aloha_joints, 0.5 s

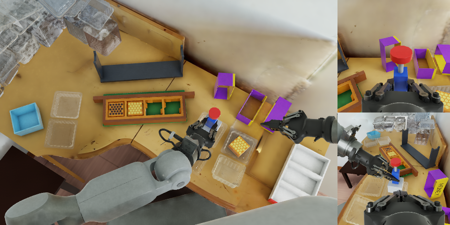R joints 35 -21 -95 106 50 4 -47, 350 -339 202, 46 67 -59, 82 -57 0, 2. L joints 21 -73 58 -93 -57 21 -34, 431 -221 102, 57 -63 -53, -73 -68 1, 26. Camera 115 8 1083, 36 -9 -93, -25 -97 0
[0.358, -1.275, 1.009, -1.626, -1.001, 0.362, -0.600, 0.29, 0.603, -0.367, -1.663, 1.850, 0.873, 0.076, -0.820, 0.02]

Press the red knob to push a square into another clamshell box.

[0.346, -1.274, 1.027, -1.624, -1.011, 0.353, -0.605, 0.00, 0.639, -0.107, -1.756, 1.951, 0.988, -0.007, -0.518, 0.02]
